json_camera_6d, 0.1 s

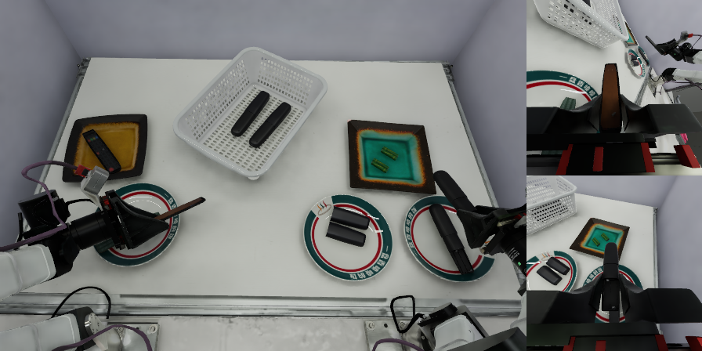R 405 69 610, -21 -69 69, 97 -20 9, 32. L -216 93 651, 84 -35 42, 50 17 -85, 35. Camera 707, 1 -47 -88
{"right": {"position": [0.405, 0.069, 0.610], "rotation": [-0.080, -0.696, -0.713, 0.975, -0.204, 0.090], "gripper": 0.032}, "left": {"position": [-0.216, 0.093, 0.651], "rotation": [-0.226, -0.920, -0.320, 0.497, 0.174, -0.850], "gripper": 0.035}}

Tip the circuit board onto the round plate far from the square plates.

{"right": {"position": [0.413, 0.092, 0.614], "rotation": [-0.019, -0.702, -0.712, 0.990, -0.114, 0.086], "gripper": 0.020}, "left": {"position": [-0.231, 0.098, 0.646], "rotation": [-0.269, -0.931, -0.247, 0.507, 0.081, -0.858], "gripper": 0.000}}
